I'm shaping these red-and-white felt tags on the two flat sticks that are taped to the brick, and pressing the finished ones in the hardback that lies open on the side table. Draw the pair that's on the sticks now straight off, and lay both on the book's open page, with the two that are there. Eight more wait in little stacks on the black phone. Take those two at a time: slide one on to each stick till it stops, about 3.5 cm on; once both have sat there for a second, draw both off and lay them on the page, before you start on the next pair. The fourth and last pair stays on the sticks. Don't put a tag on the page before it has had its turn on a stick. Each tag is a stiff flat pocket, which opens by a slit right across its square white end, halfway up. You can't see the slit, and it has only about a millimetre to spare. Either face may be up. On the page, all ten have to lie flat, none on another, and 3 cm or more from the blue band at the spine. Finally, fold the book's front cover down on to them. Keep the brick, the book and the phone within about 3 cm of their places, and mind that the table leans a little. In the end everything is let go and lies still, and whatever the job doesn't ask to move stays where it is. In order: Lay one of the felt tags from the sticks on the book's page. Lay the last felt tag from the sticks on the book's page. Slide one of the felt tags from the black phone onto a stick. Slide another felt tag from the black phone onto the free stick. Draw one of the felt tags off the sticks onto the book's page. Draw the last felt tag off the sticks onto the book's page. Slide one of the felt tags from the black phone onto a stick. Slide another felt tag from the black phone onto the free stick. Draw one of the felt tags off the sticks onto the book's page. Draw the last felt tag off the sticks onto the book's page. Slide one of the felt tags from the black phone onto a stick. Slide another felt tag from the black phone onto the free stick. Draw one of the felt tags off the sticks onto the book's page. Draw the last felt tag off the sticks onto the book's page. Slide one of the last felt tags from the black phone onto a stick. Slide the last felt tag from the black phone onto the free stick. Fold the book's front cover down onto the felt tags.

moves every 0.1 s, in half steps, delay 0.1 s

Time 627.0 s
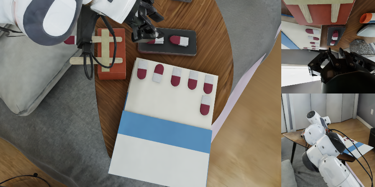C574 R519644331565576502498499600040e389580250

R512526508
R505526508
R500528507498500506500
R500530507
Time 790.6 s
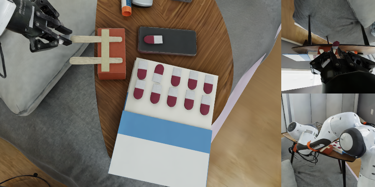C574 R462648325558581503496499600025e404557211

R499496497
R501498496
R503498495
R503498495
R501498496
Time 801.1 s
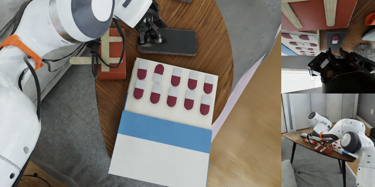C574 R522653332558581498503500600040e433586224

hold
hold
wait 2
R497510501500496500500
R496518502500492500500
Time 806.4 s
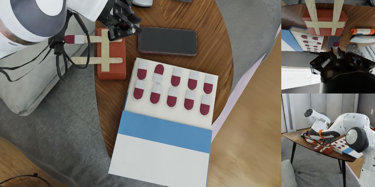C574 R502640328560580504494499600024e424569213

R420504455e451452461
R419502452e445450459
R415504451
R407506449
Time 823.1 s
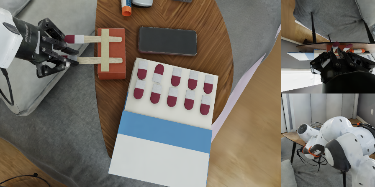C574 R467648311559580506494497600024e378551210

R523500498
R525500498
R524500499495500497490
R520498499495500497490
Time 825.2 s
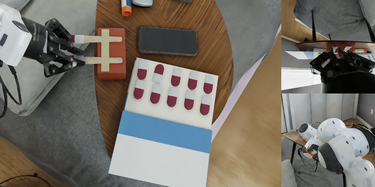C574 R471648311560580504493500600024e375553214

R504498498501500498516
R504498498501500498516
R502502497500500500508
R495508497
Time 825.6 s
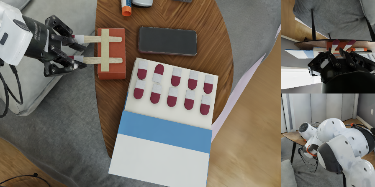C574 R472647311561579504494499600041e374553215

R492508497
R492508497
R492508497
R492508497
R491508499
R491506499
R496484499
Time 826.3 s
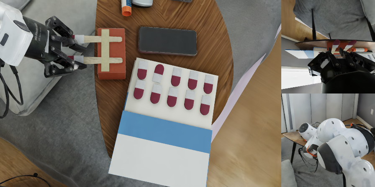C574 R472647311560580504493500600040e375553214

R498460499
R522448493508502505500
R545442486512506510500
R571458479519508515500
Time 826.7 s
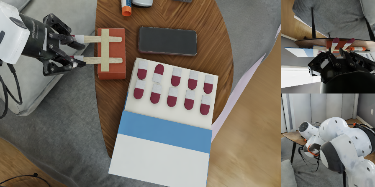C574 R473644311561579506492499600040e376552212

R587474476521508516500
R592488479522506517500
R595494483523504515500
R594496488523504513500
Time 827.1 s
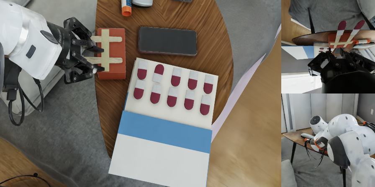C574 R485641307554583513495488599040e383552209

R596498489520506510500
R599500488518506509500
R602504490516506508500
R605508490516506508500
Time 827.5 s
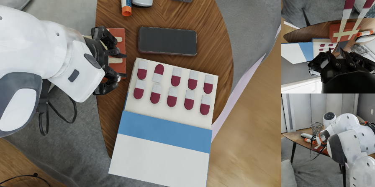C574 R498640304548585522498475597040e386553211

R605512482516506508500
R602514476518506509500
R600516472518506509500
R586516456521506511500
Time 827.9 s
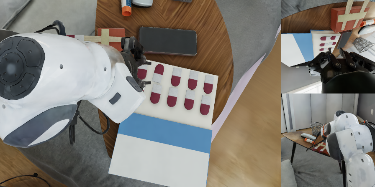C574 R513640298544584531502465594040e392555215

R574516446522506514500
R560518437523506515500
R533516428521504516518
R507514423521504516518
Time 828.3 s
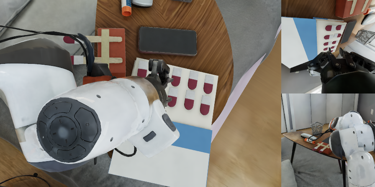C574 R523641289542583538506456590041e396556214

R484512422522502517515
R460510419521500519505
R445510416520500518500
R435510417519500515500
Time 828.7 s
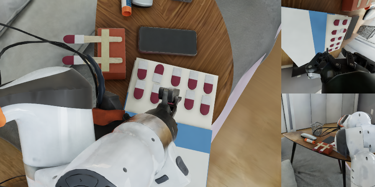C574 R525641277539581543510450586058e397554207

R429510415519500515500
R428510412519500515500
R429510411517500514500
R430508409516500513500
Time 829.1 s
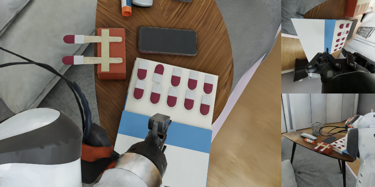C574 R519641264535580549514444582058e393551194

R432508407514500512500
R434508411515500510500e452498394
R445508435512500508500e461500424
R450512446509500508500
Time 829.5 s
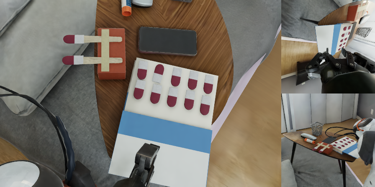C574 R512641251533578553516440578058e389550180

R455516456507498507500
R458520458506498509500
R462522459505500508500
R468520465505500508500
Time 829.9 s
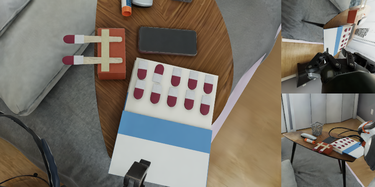C574 R507641244532576556517437576058e384550172

R473522473503500507500
R477526480503498507500
R481530485500498507500
R485534486500500507500
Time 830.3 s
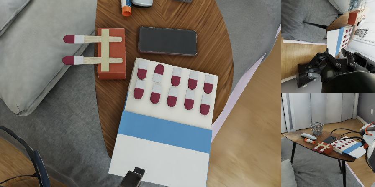C574 R505642241532576557517436575058e382551169

R487534487500500507500
R489532488501500506500
R492526490501502506500
R494522494503502507500
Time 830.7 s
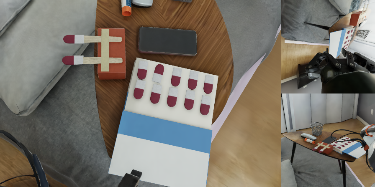C574 R504645240531576557517437576058e382551168

R495518497504502505500
R497516498504502505500
R497514498504502505500
R497514498504502505500
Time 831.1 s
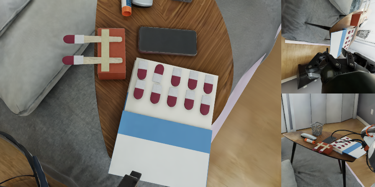C574 R503645239530576557517437576058e382551168

R497512501
R497510501
R499506502
hold
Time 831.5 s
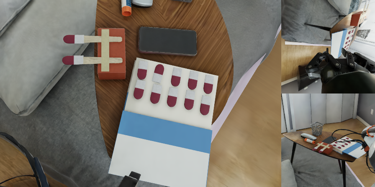C574 R503647239530576558518436574058e383551168

hold
hold
hold
R504500498
R504498498
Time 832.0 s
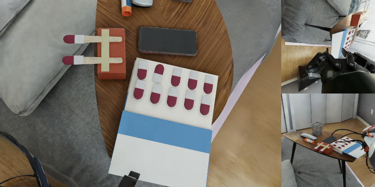C574 R502647239529576558519436575058e383551168

R503498499
R504498501
R504496501
R510510511
R515524522
R517540533
R523550539
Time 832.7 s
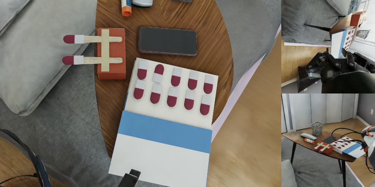C574 R503648241529575559519435574058e384551170

R526526536488502500481
R529500533481502500481
R527462527475502502480
R522438521469504504490
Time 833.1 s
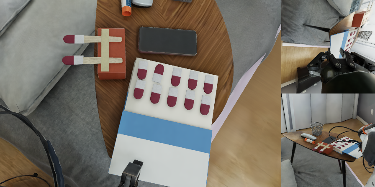C574 R505652247527578557518438576041e389550177

R516426520465504506492
R515420522463506505500
R514424526463506502493
R517428533462508499500
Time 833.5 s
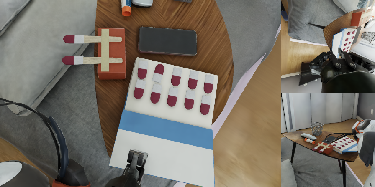C574 R507641251525586544518451585030e387549180

R521438540460510495493
R524444547459510493500
R529452555458510491493
R533458560458508491495
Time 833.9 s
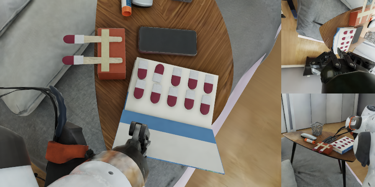C574 R508631258527592528518466592022e387549185

R537464565459508490500
R539468568459508490500
R539474576457508489500
R540478578456506488500
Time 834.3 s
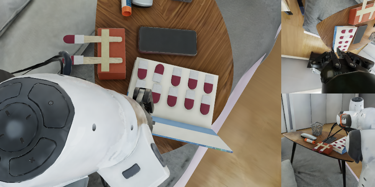C574 R510626268530595510518484597018e391550195

R541488584458506484500
R542494585460504484500
R541504584463504483500
R541510584468504484500
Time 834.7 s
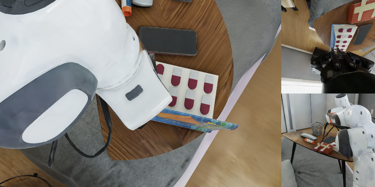C574 R513625280534594493518501598018e397554209

R540518581470504483505
R538524577472502484505
R536532573473502487508
R533538570473502490500
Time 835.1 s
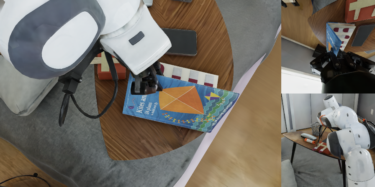C574 R516630291537591481517514598023e402562223

R532540561476504494509
R530540556477504495505
R528536545480502494510
R525532538484502495506
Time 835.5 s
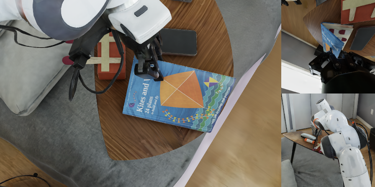C574 R517637299537588470517525595033e406571234

R522530531487502494511
R519528526491500496507
R517528525493500496505
R514528523
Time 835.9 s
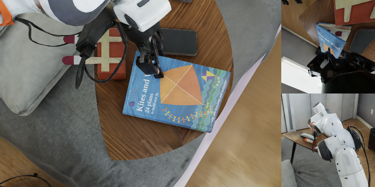C574 R518644304538586465517531594045e409579241

R512520518
R510516514
R508514513
R507514512
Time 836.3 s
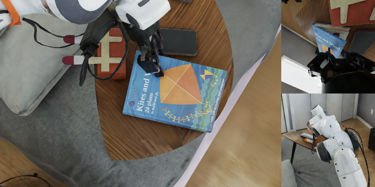C574 R519648306538585463516533593045e410582243

R505516510
R505514510505504496500
R505516510505504496507
R505516510505504496507
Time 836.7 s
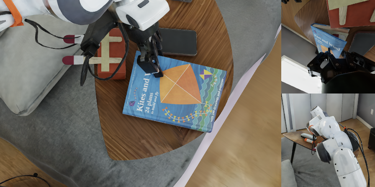C574 R519650306538584462516534593046e411583244

R507518512505502496505
R507514512505502496500
R507510512505502496500
R507504512508502495500
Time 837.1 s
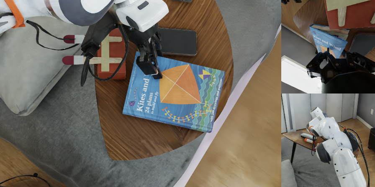C574 R519652306538584462516535592052e411584245

R508502510508502495500
R508500510508502495500
R506502509508502495500
R506502506505502496500
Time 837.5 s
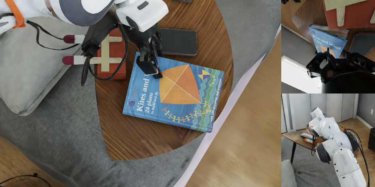C574 R519652307539584463517533593052e411584245

R503502502
hold
hold
hold
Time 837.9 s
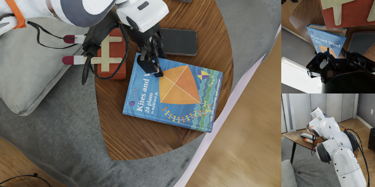C574 R520652308539585464518531593052e411584245

hold
R498498496
R498498496
R499496497
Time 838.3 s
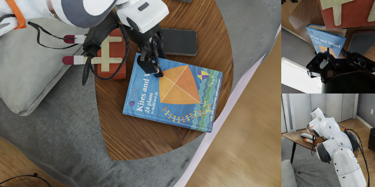C574 R520653308539585464518531593052e411584245

R499496497
R498496499
R497496498
R497496498
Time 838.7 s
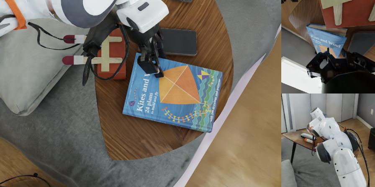C574 R520653308539584464518532593052e411584245

hold
hold
hold
hold
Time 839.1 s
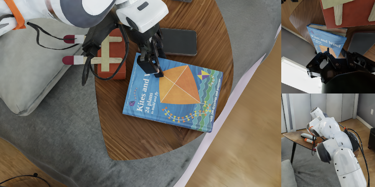C574 R520652308539585464518531593052e411584244

hold
R502494508
R505488515
R505468518507500500500
R508448517513502499500
R497418505524502496535
R486396493535502494535
R465392473541502496532
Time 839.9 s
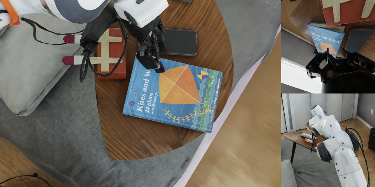C574 R520645310542585469518525595060e409580242

R445398452543502497522
R439424451536502500513
R441448454529502500500
R459476468518502502500
